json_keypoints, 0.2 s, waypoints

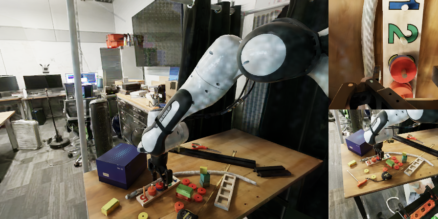R 628 43 37, 0 0 -100, -100 6 0, 69. Camera 136 456 551, 71 -65 -26, -68 -73 -3
{"arm": {"points": [628.7, 43.7, 157.4, 672.7, 40.8, 37.3, 584.2, 46.1, 37.5]}}

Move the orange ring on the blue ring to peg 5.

{"arm": {"points": [628.6, 43.6, 157.2, 670.0, 40.8, 37.0, 586.2, 45.8, 37.3]}}
